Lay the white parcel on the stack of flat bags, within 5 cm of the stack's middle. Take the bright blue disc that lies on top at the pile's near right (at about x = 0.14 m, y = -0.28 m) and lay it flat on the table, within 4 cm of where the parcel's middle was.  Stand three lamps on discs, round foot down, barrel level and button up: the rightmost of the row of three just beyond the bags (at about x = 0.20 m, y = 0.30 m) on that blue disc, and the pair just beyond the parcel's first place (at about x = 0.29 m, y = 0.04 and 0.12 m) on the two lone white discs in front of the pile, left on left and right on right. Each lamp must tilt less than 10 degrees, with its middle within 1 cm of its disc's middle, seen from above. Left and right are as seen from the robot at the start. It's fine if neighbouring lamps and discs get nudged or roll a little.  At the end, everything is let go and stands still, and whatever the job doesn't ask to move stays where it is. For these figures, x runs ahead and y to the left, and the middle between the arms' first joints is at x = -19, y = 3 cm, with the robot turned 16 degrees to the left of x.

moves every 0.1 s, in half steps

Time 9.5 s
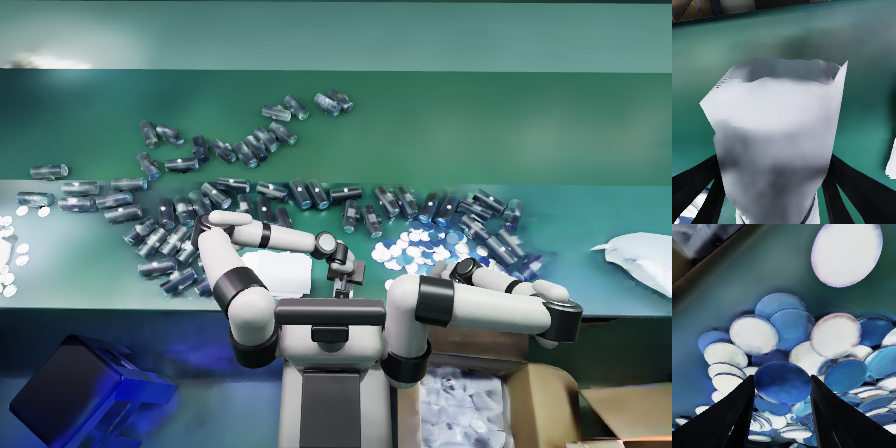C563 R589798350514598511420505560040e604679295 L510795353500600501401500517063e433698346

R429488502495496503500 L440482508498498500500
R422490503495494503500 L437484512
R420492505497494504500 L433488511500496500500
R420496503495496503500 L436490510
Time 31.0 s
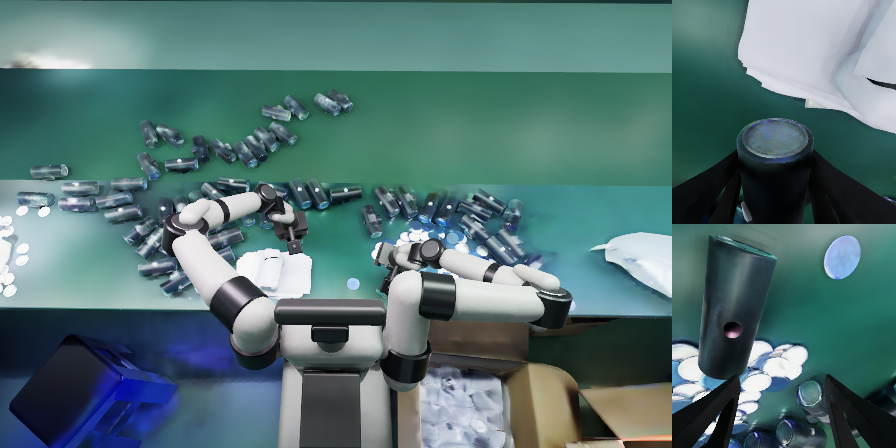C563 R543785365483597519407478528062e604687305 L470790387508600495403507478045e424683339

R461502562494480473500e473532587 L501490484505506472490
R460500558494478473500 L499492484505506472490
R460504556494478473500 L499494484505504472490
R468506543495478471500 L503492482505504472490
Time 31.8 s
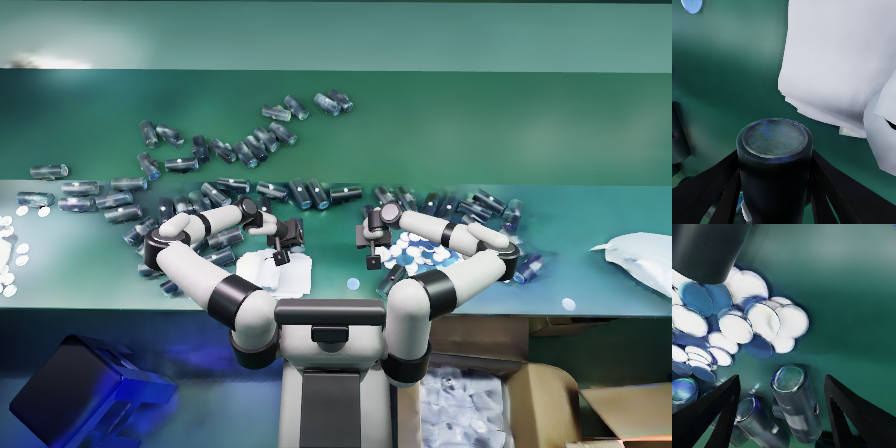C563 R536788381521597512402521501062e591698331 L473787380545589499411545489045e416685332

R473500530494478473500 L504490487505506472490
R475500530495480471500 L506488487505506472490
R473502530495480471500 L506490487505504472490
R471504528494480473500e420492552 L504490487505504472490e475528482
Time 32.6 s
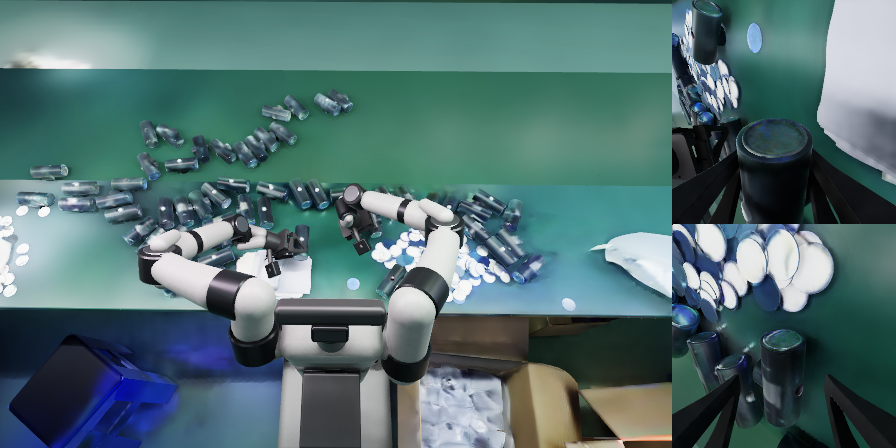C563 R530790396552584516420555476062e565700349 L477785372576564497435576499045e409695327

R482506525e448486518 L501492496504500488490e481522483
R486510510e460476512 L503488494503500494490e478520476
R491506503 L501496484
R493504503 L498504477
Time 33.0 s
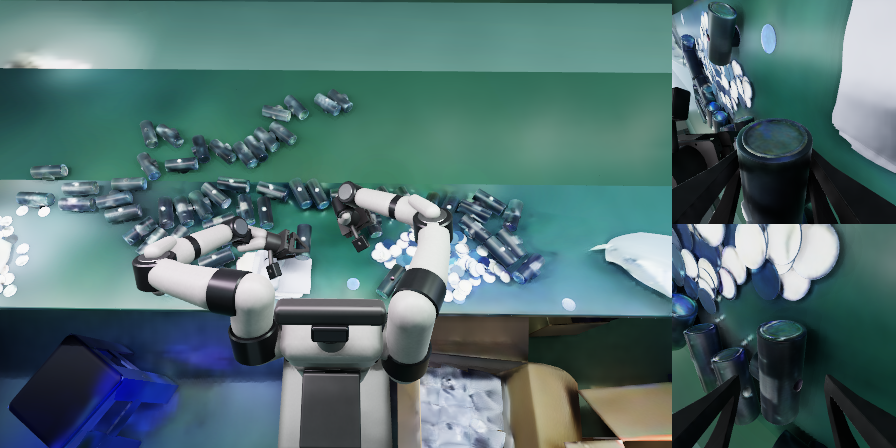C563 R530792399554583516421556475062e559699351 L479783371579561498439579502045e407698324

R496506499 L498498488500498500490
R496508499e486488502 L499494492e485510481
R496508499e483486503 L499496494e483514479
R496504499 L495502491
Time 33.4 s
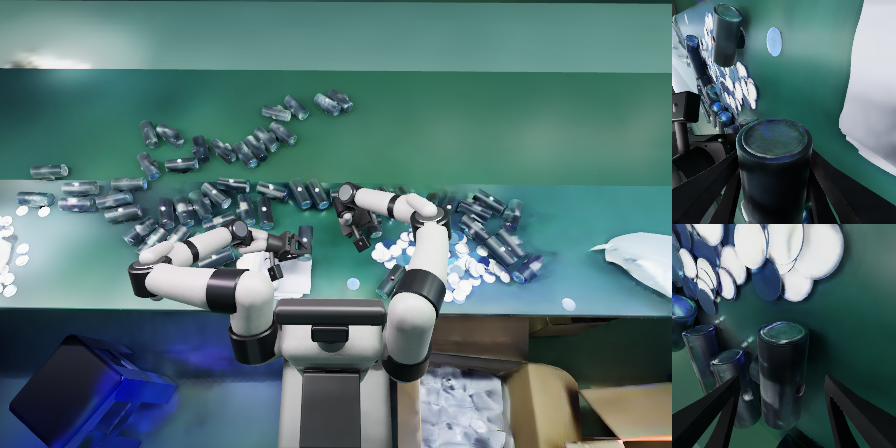C563 R531793399554583516421556476062e558697351 L480782369580560499440580502045e405699322

R490504498 L494502485498500502490
R494506497 L497498493
R496506497 L496496499
R494504497 L494498501e491506490
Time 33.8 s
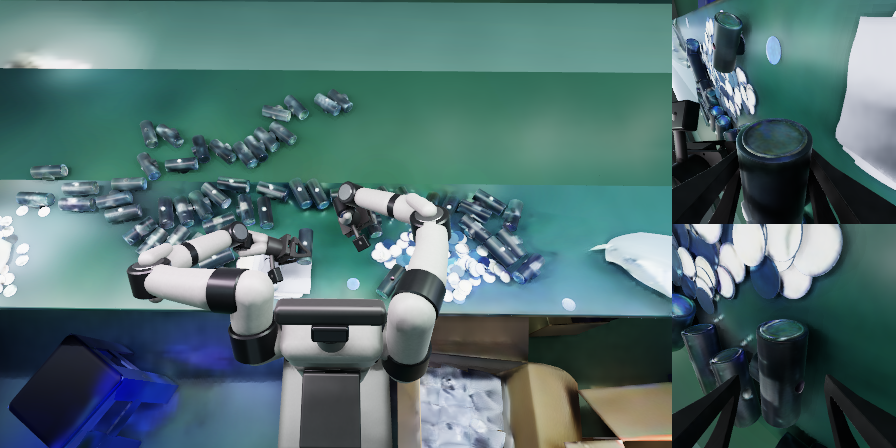C563 R530793399554583516421556476062e558697351 L481783368580560498441580501045e404699321

R492504497 L494498501e491506490
R493504495 L494502499
R493504495 L494502497
R497504495 L495500503
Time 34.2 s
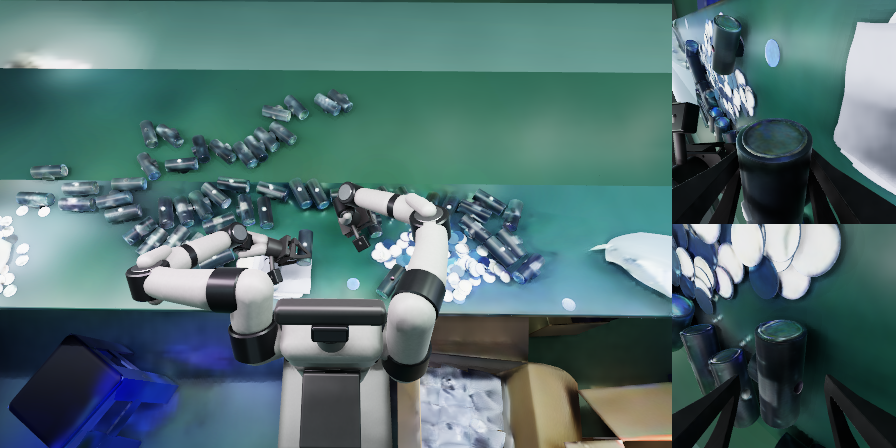C563 R530793399553583516421556476062e558697351 L480783367580560498440580501045e404700320

R496502497 L495498505
L499496504
hold
hold
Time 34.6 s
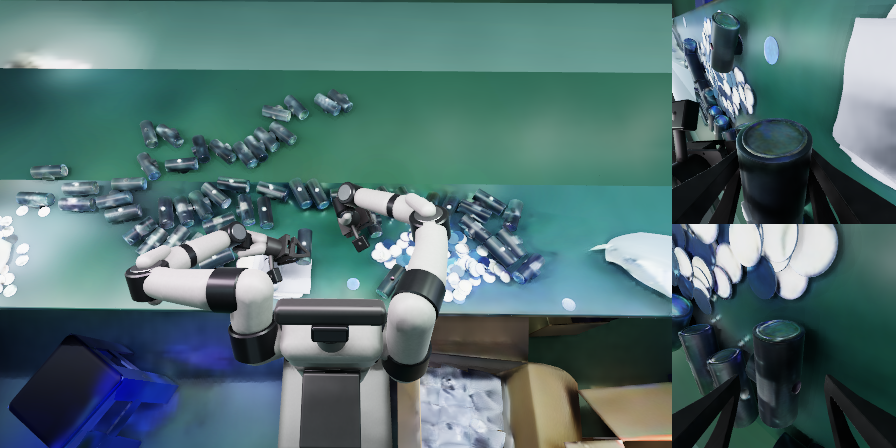C563 R530793399553583516421556476062e557697351 L480783367580560498440580501045e403700320

hold
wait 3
R512514502500504500496
R522528504500508500500
R521522506500508498500
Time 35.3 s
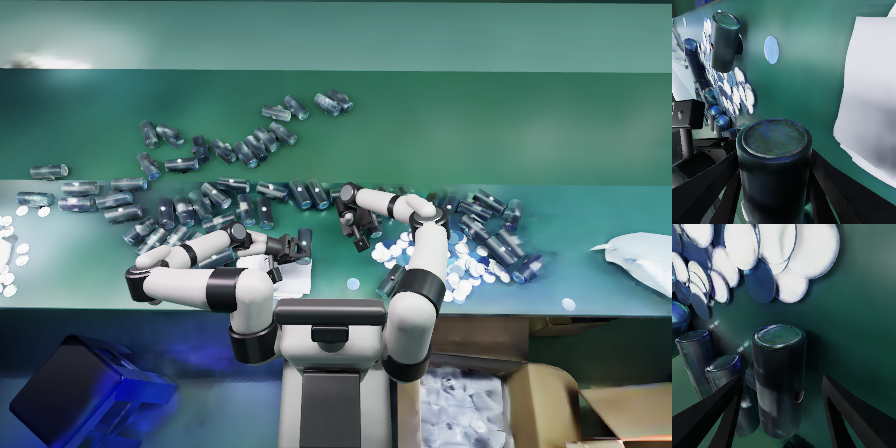C563 R531795400553583515420555478058e558698351 L480782368580560498440580501045e403700320

R515520505
R513518508
R513520508
R513516506
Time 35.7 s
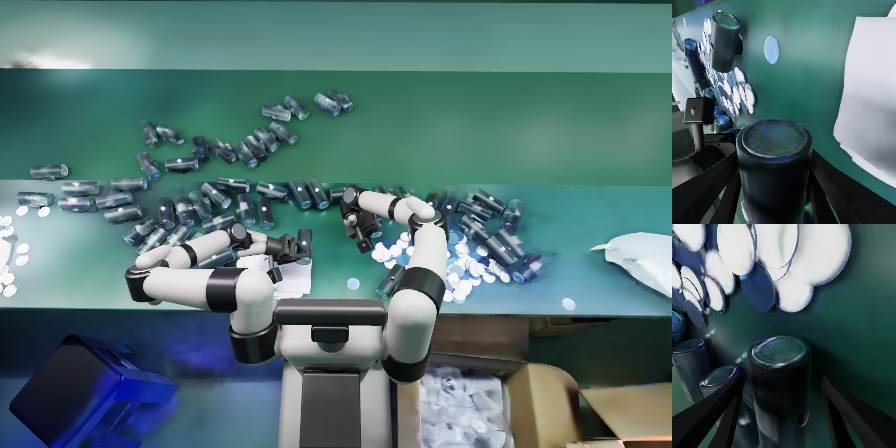C563 R535800400554583513419556480058e558701351 L480782368580560498440580501045e403700320

R507512505
R507510505
R508508503
R508508503
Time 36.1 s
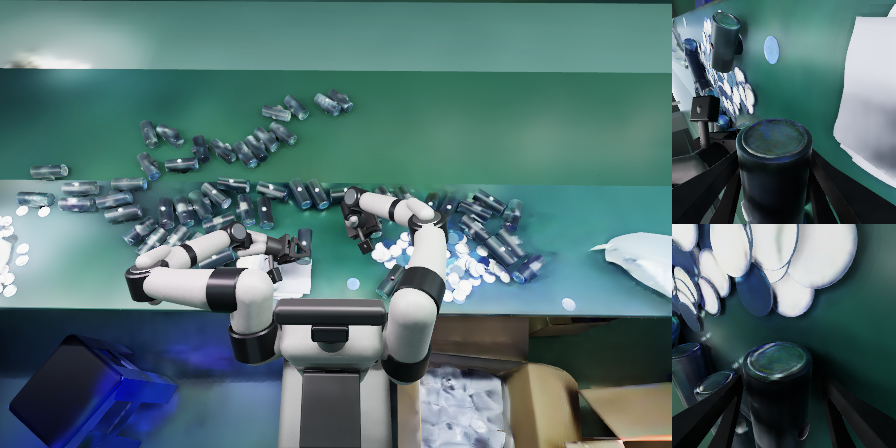C563 R536802400554583514419556480058e557702351 L480782368580560498440580501045e403700320

R507508505
R509508506
R503504505
hold
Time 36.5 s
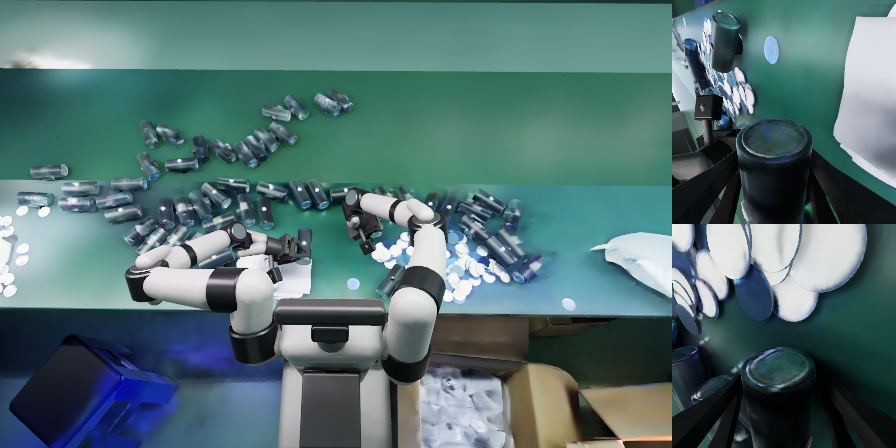C563 R537803401554583513420556480058e557703351 L480782368580560498440580501045e403700320

hold
hold
R504500503
hold
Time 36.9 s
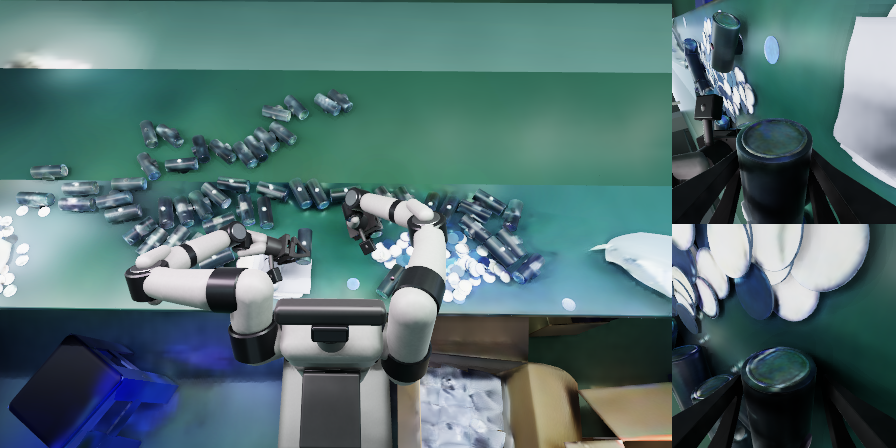C563 R537803401554583514420556479058e557703351 L480782368580560498440580501045e403700320

hold
hold
R502500500500500500492
R502500500500500500492
R500498500500500500485
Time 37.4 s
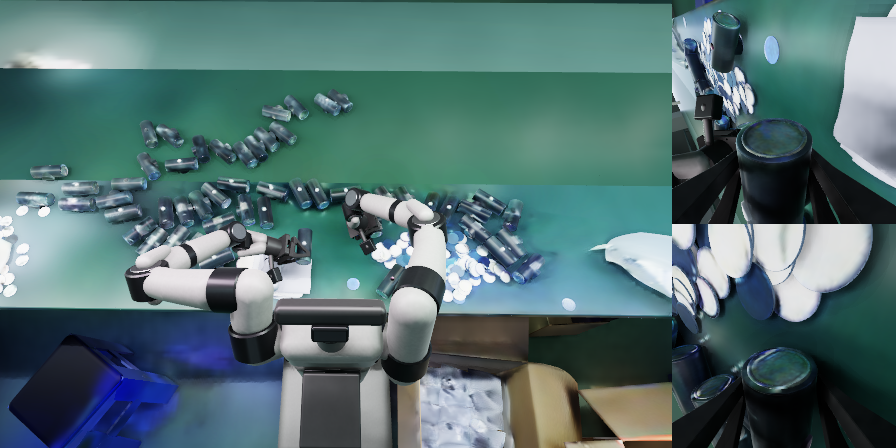C563 R537803401555583514420556479049e557703351 L480782368580560498440580501045e403700320

R498498502500500500485
R498500500500500502485
R498500500500500502485
R498500500500500500492
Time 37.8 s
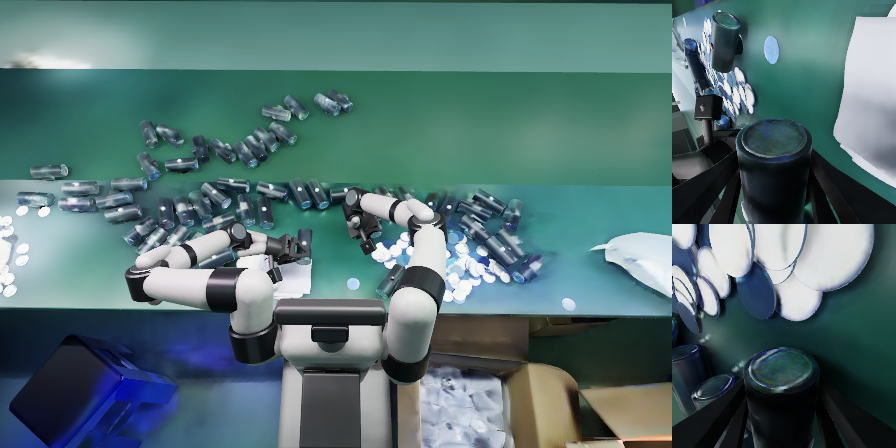C563 R537803401554583514420556479046e557703351 L480782368580560498440580501045e403700320

R498500500500500500492
R498470500500500500492 L513502492
R496440499 L529502485
R502444502 L525502486
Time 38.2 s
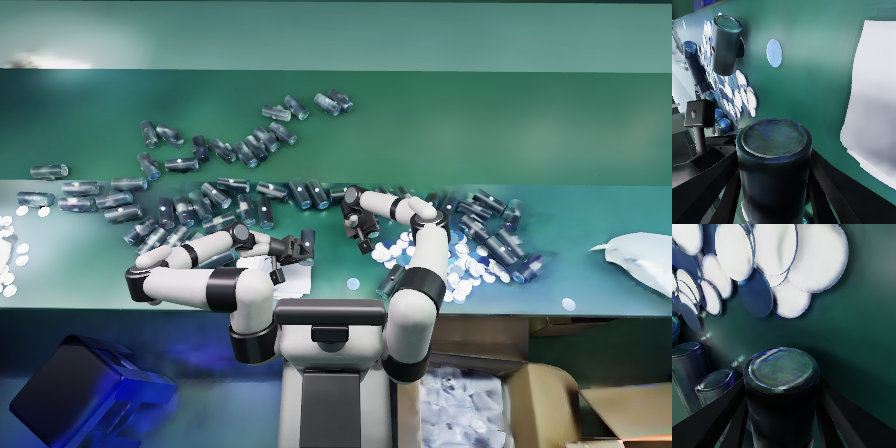C563 R534798400552584513419554478046e560700351 L483782366579561498439579502045e403700320

R524450490507508509490 L527504484
R533454461507518521490 L533506483e495522493
R533466473504514515490 L527502484e493522491
R541474472506516513490 L523506484
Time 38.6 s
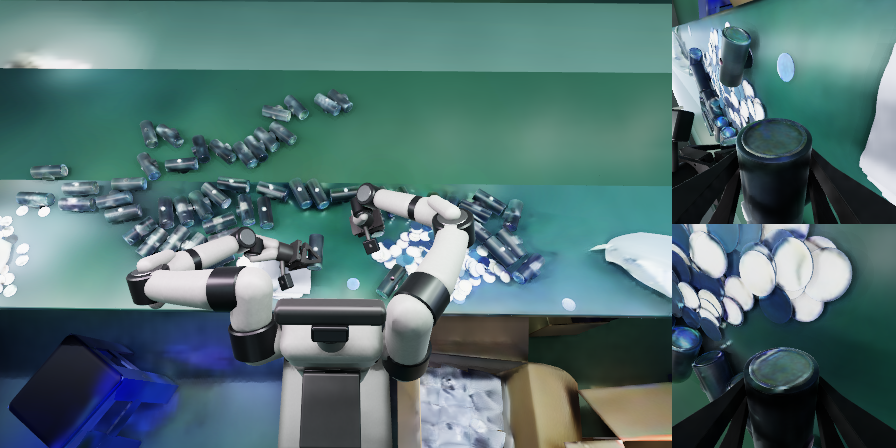C563 R537790395543590513411544487046e570691346 L488783362580560497440580502045e403703319

R531478448508518524490 L523510486
R532484455503514517490 L524502488
R543484462506516515490 L529502483
R533482449508518524490 L535504484
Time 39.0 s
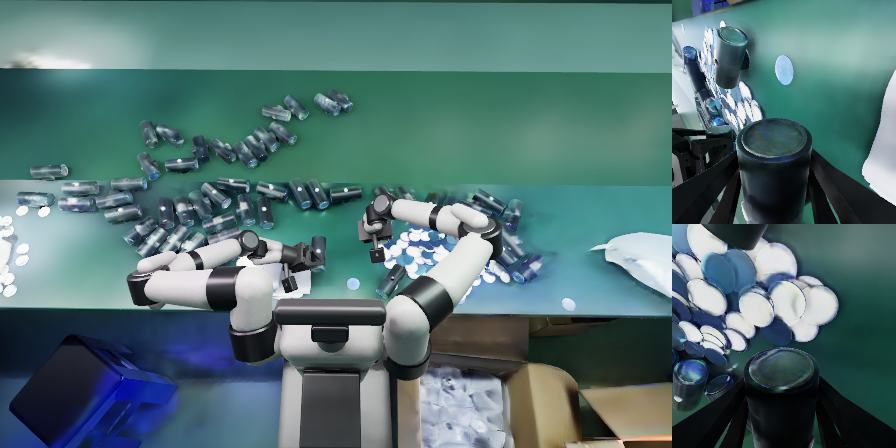C563 R540787385528595512404529497046e581685337 L492784361579562499438579502045e403704319

R529484458503512517490 L531502483
R541490462506516515490 L527502484
R533486451508518524490 L524504488
R532488457506512515490 L524502488
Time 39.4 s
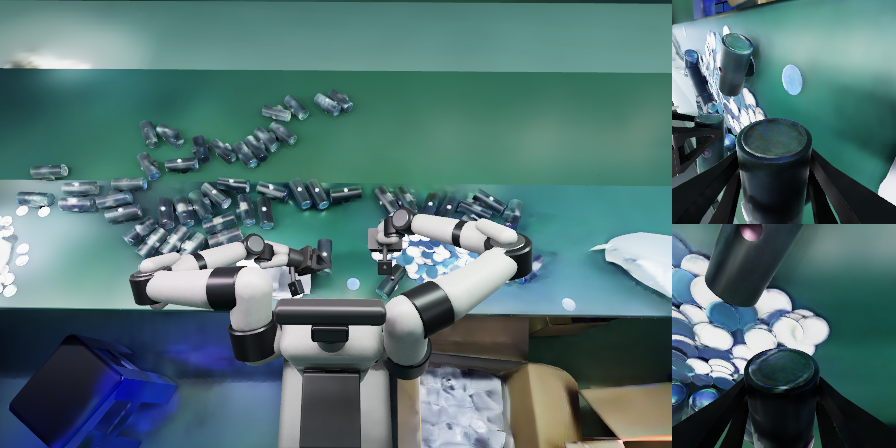C563 R545785375515598513401514508046e591680325 L496784359579561498439579502045e403706319

R539492458504516515490 L524502488e500520498
R529486450508518526490 L526504488e500520498
R529488462507514517490 L520502489
R538496456504516515490 L518502491
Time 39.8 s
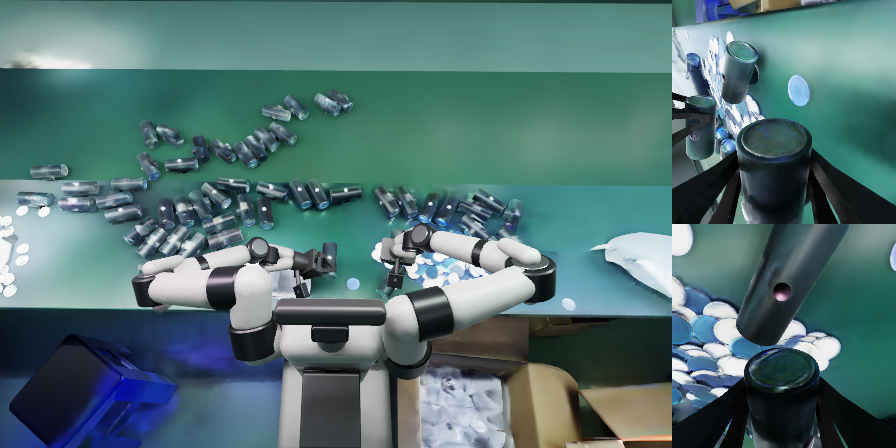C563 R550784366502599515402499518046e597676312 L500785357579561498439579501045e403708319

R529490448508516524490 L524502488
R527492460505514517490 L522502487
R534498457503516517490 L522502487
R521492457510518526490 L527504486
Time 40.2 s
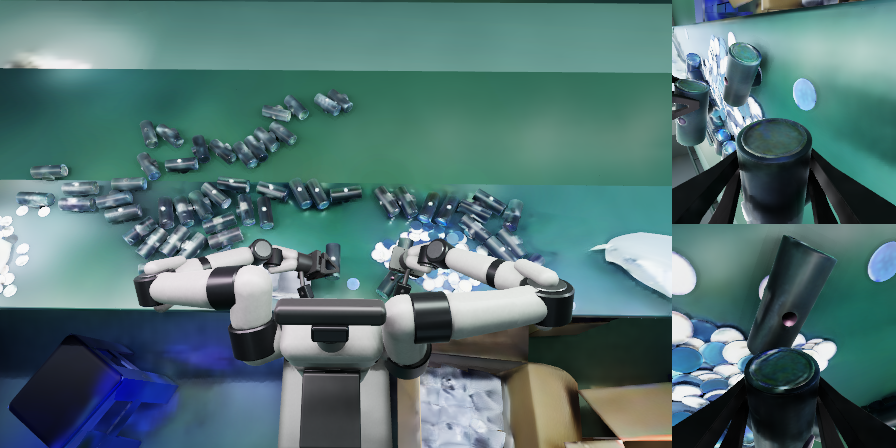C563 R553782358487597521405482526046e600673300 L503785355579561499439579502045e404709319

R531496450509524530490 L534502481
R528500456505524529490 L534502481
R520498467507522530490 L529504483
R522500465509522530490 L531504483
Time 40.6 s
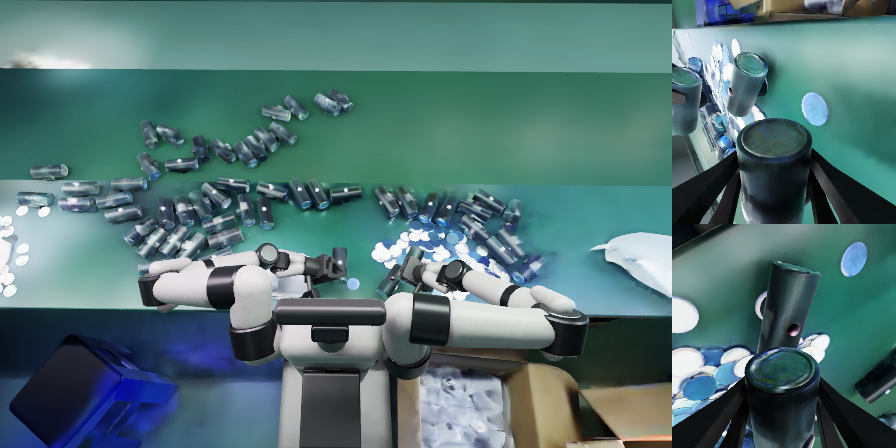C563 R556781351469590530417459538045e600671287 L508786352579561498439579501045e405712320

R525506458505522529490 L531502483
R525508458505522529490 L531502483
R522506463507522530490 L532502481
R521508459505522531490 L531502483
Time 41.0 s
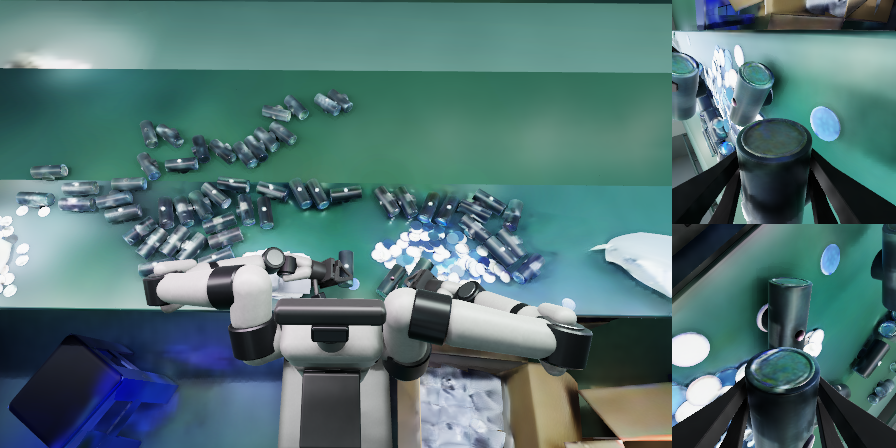C563 R560781343454579540435439545045e600671283 L513787350579561498439579501045e406715321

R521516461503516521490 L529500485
R518522466501510508490 L522502487
R512520474499504504490 L518502489
R510516477500502502490 L514502490
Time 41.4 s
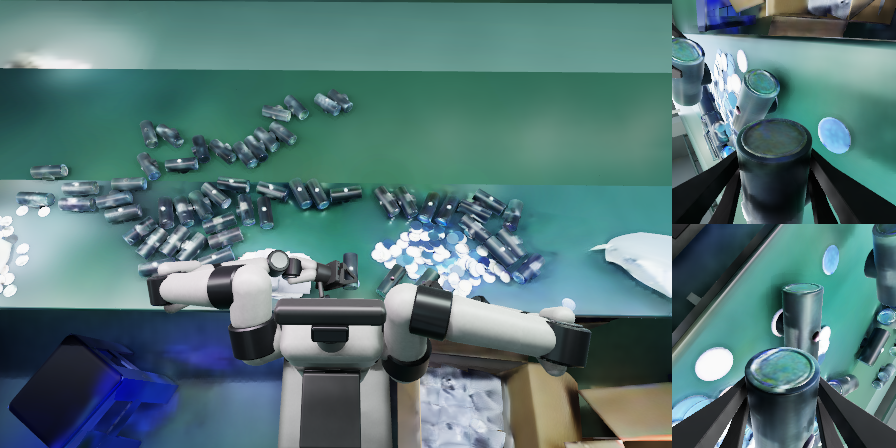C563 R563785338451575544443434549045e600672283 L516787348579561498439579501045e407717321

R507514481500502502490 L513500492
R501510484 L511500494
R501512492 L509504493
R499512496 L507508495
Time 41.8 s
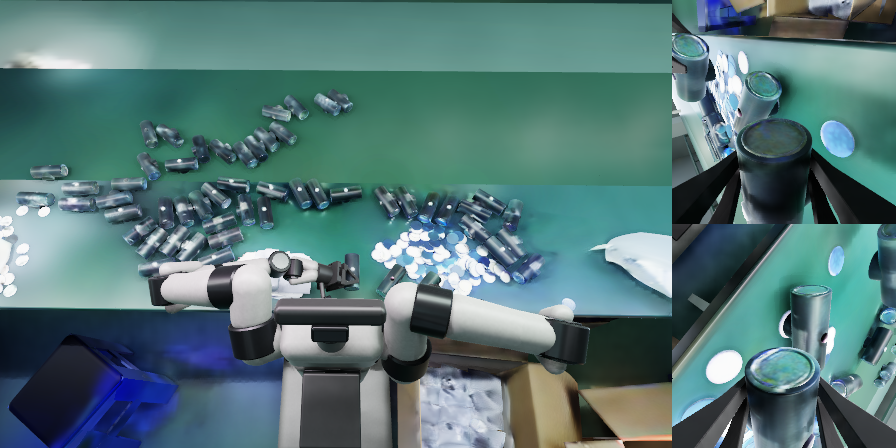C563 R564786336451575544444434549045e601673284 L517787348579561498439579502045e407718321

R499514496 L505512495
R499512496 L505512497
R501512496 L503514496
R501510496 L505510497
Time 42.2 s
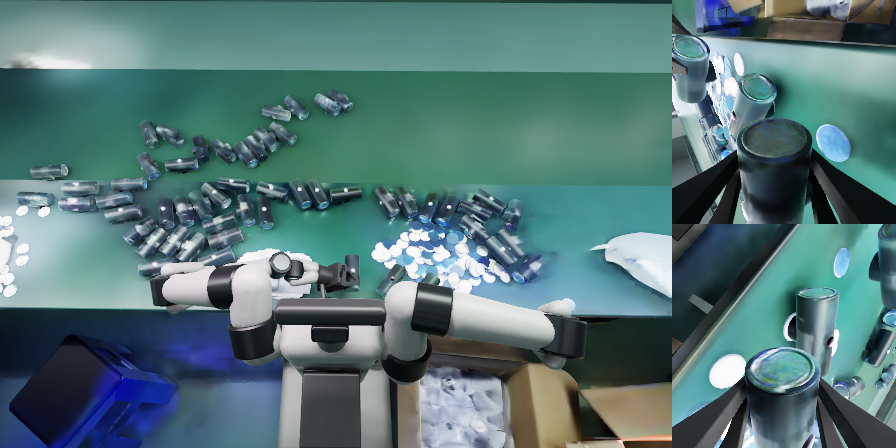C563 R564788336450575544443434549045e601675286 L517789347579561498439579502045e408719321

R501508496 L505504497
R498504498 L507500497
L506500499
L506500499
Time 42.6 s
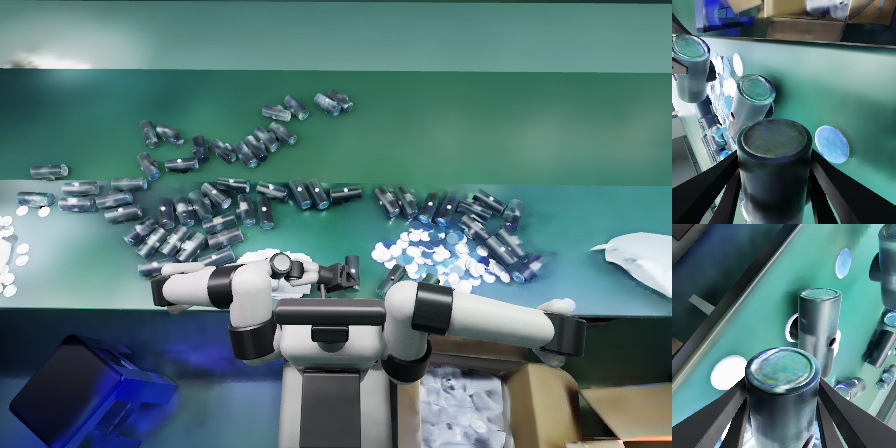C563 R564789336450575544443434549045e602675287 L518790347579561498439579502045e408719321

L504500499
hold
hold
hold
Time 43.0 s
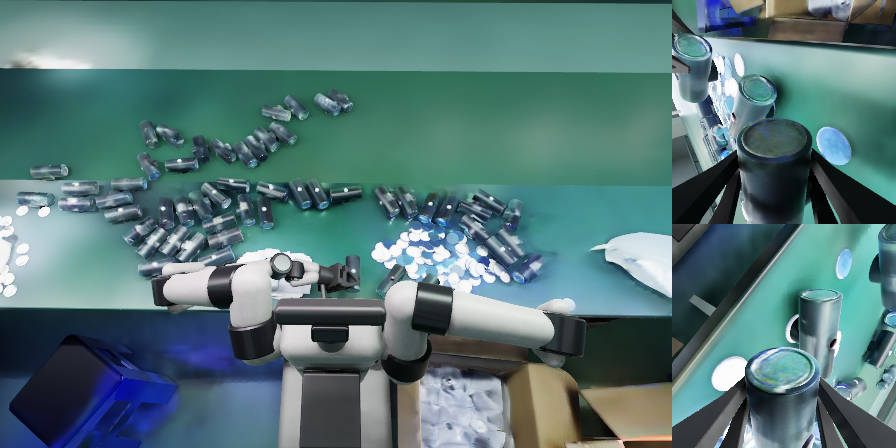C563 R564789336450575544443434549045e602675288 L518790347580561498439580502045e408720322

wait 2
R500518500 L505518497
R500532498 L507530495
R497536495 L508534491
R496526497 L509524493
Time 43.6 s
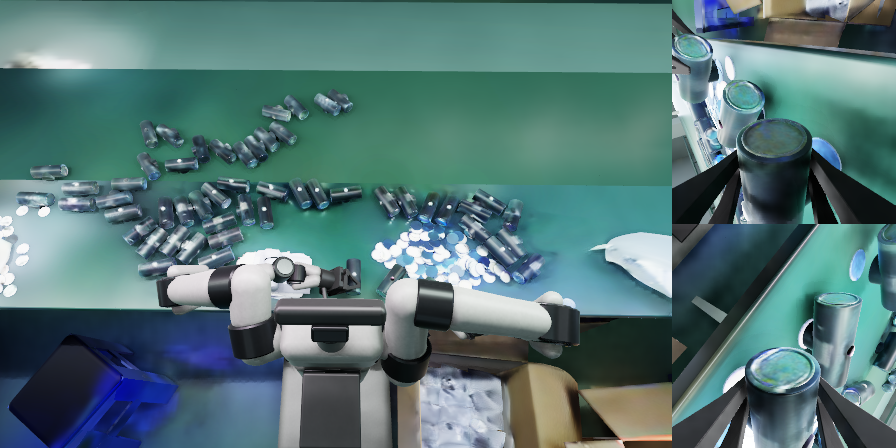C563 R564795334451575544444434550045e603679292 L519795346579561498439579502045e410723322

R498520500 L507518497
R499516504 L504514499
R499514504 L502512500
R500512500 L502510500
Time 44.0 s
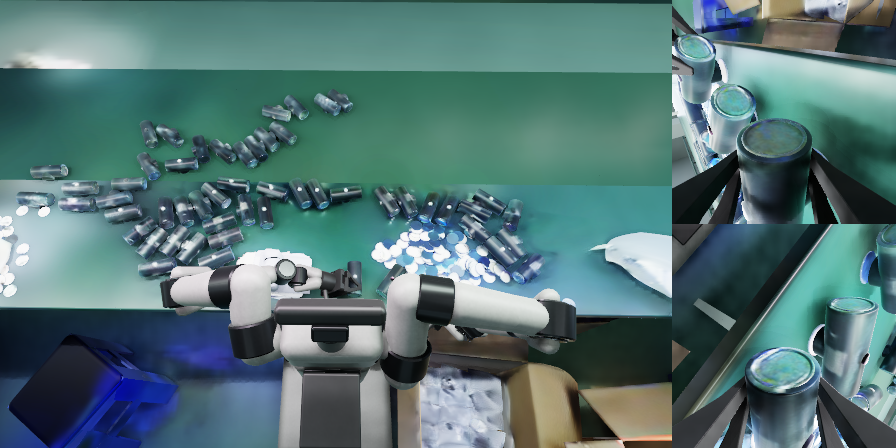C563 R563799334451575543444434550046e604682294 L520798346579561498439580502045e411726322

R500510500 L502510500
R501508504 L500510502
R504508503 L500510502
R504506503 L500506502
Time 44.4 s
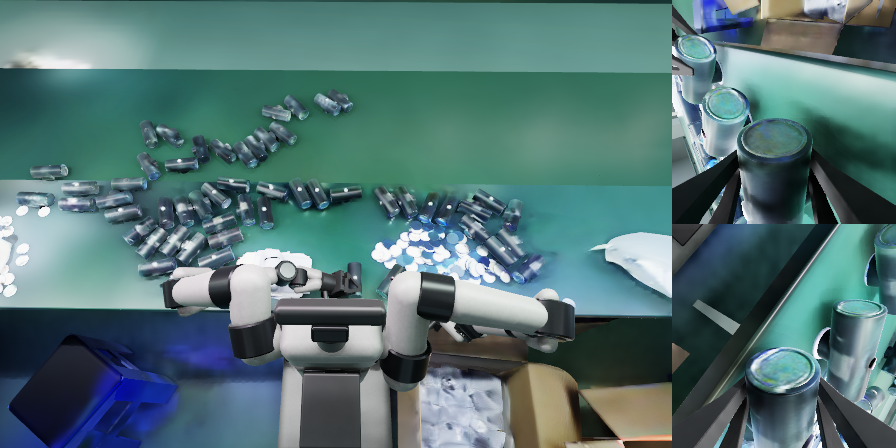C563 R563800334450575544444434550046e604684295 L520800346580560498440580501045e411727322

R504504503 L500504500
L498504500
L498504502
L498504502
L498504502
L498504502
L498504502
L496504499
L496502501
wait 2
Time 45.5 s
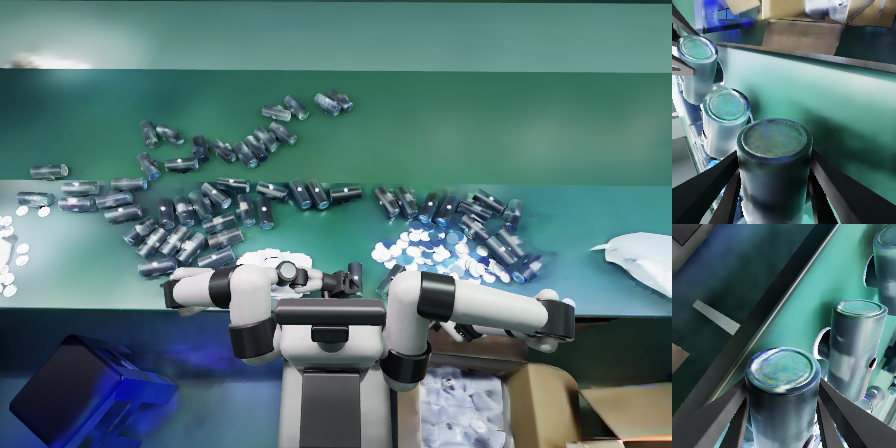C563 R563800334450575544445433550046e604685295 L520800345580560498440580502045e412727322

R502500502502498498522 L498502502500500500517
R502500502502498498522 L500502500500500500517
R504502501500500498515 L500500500502500500512
R502500498 L502494498
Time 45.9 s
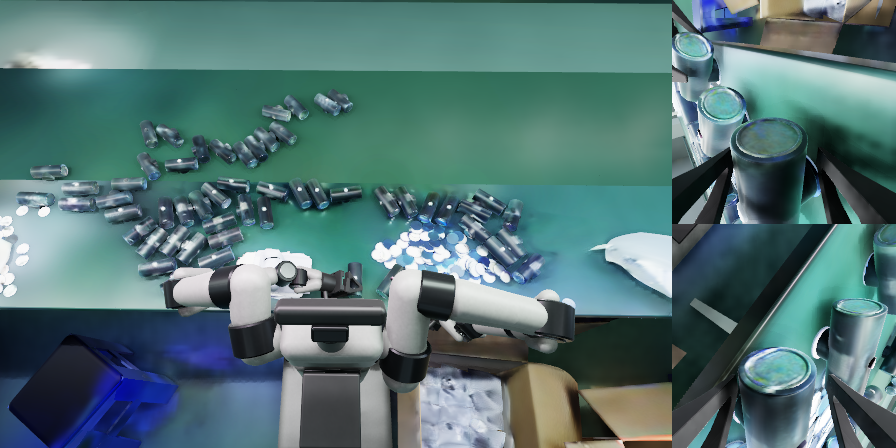C563 R563801335450574545444433549066e605685295 L520801346580560498440580502060e412727322

hold
hold
hold
R510486491491500490500 L486486500500500512500
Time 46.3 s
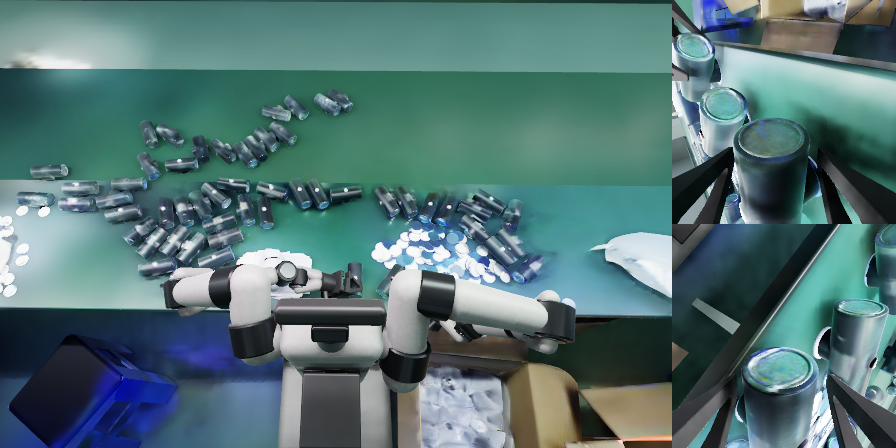C563 R564801334451576543443435550066e604683293 L519801345579562498438579502061e411726322

R519470485485500481500 L469474501500500524500
R529440485482500477500 L457450505501500533500
R531426475476500472500 L448438510502498537500
R525428486482502477500 L458440507503500529500
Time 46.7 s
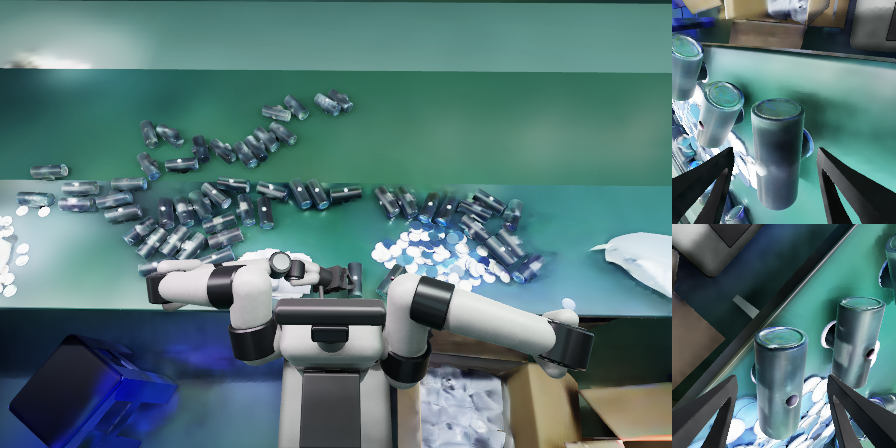C563 R568789330465589531433453558066e600671280 L512790346564577498423564503061e407714322

R517440495488502484500 L469452505502500523500
R511450494488502486500 L478456500501500520500
R508448499488502486500 L480454497499500520500
R507464507495502491500 L488470502500500512500e501458504
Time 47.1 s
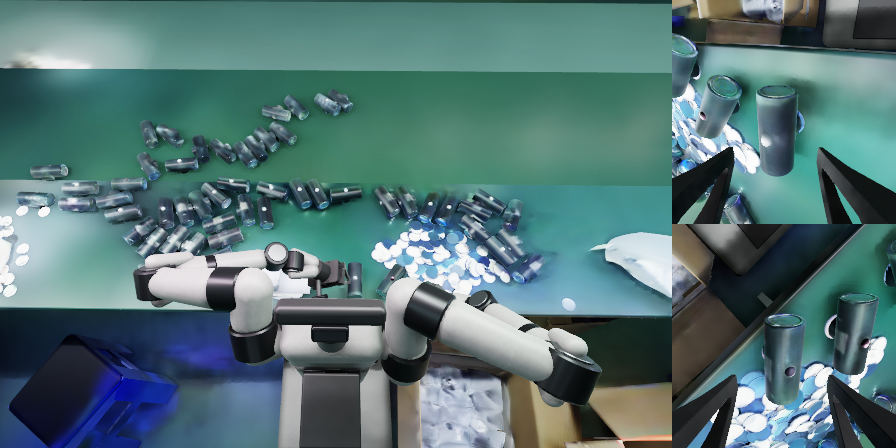C563 R570780329474594523429466562066e594664269 L507782346552585498415552503061e405704321

R501486504 L493490503e503476505
hold
hold
L504500503
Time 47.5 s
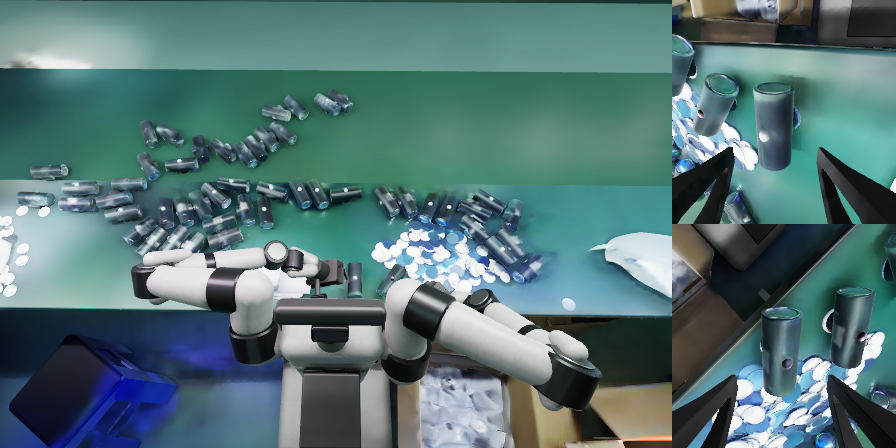C563 R570779329475594523429466562066e594663268 L506781346551586499414551504061e405701321

hold
hold
hold
hold
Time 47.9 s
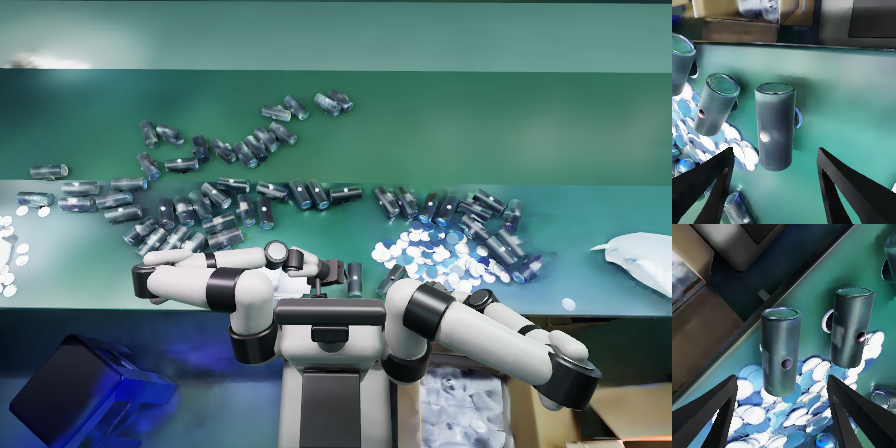C563 R570779329475594523429466562066e594663268 L507781346551586498414551503061e405702322

hold
hold
hold
hold
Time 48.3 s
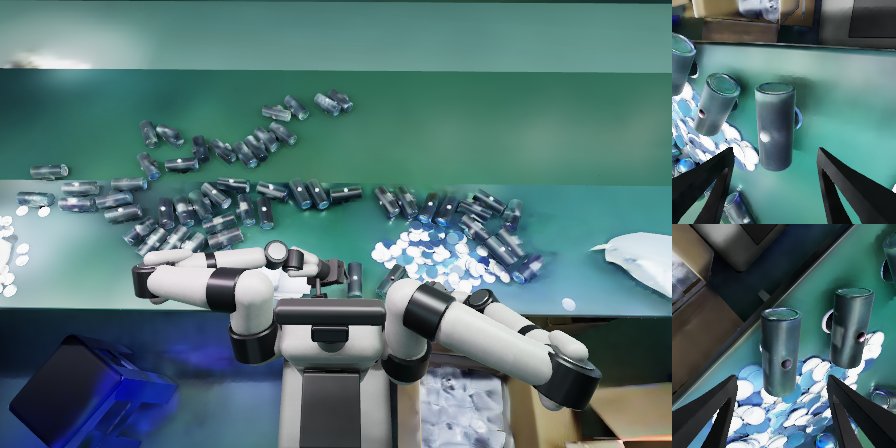C563 R570779329475594523429466562066e594663268 L507781346551586498414551503061e405702322

hold
hold
hold
hold
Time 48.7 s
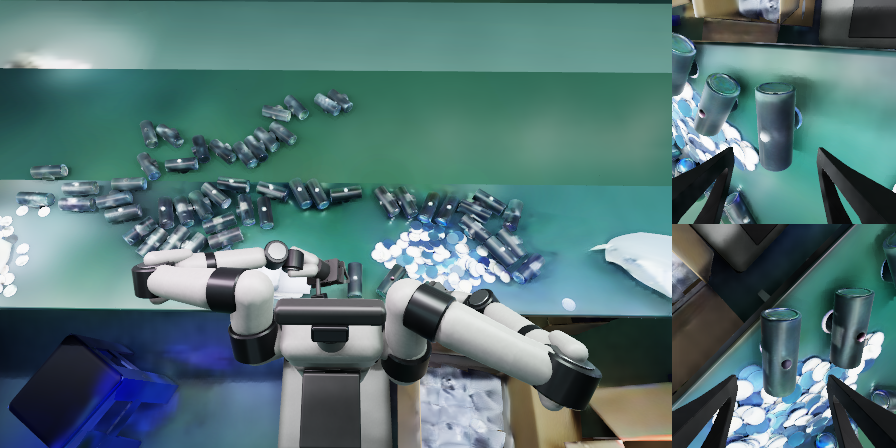C563 R570779329475594523429466562066e594663268 L507781346551586498414551503061e405702322

hold
hold
hold
hold
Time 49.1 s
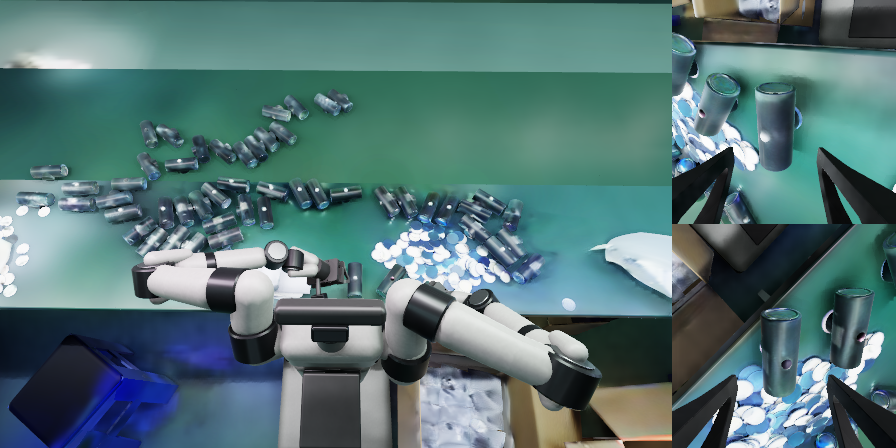C563 R570779329475594523429466562066e594663268 L507781346551586498414551503061e405702322

done
